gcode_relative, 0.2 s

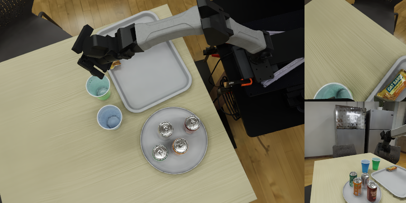R 593 -95 169, 59 -32 -74, -56 -82 -10, 66. Camera 490 322 1104, -6 -25 -97, -97 25 -1

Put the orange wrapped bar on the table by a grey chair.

G91 G1 X-14.3 Y-24.4 Z-2.6 A-2.9 B-0.7 C-9.9 S62.7
